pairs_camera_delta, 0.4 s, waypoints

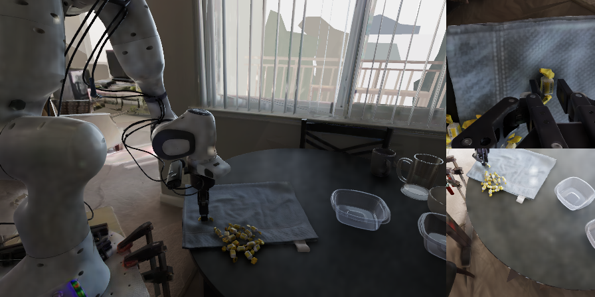R -62 216 821, 0 92 39, -7 -38 92, 27. Camera 557, 0 -92 -40

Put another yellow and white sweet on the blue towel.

position x=+23 y=-22 z=-56 rotation rx=+0.3 ry=-25.5 rz=-10.3 grip=-1
